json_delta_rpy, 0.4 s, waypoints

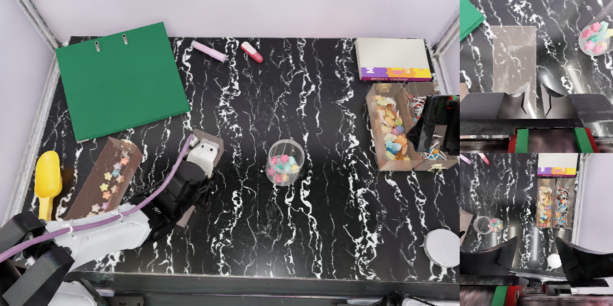R 334 -366 245, 71 9 -70, 6 -100 -7, 87. L 301 92 41, 72 -30 -63, -39 -92 -1, 29. Camera 7 1 850, 41 3 -91, 3 -100 -2

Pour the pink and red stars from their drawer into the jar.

{"right": {"position": {"x": 0.1, "y": 0.3, "z": 0.3}, "rotation": {"roll": 0.1, "pitch": -0.1, "yaw": 0.1}}, "left": {"position": {"x": -4.8, "y": 25.4, "z": 73.3}, "rotation": {"roll": 2.5, "pitch": -0.9, "yaw": 0.9}, "grip": 0.48}}
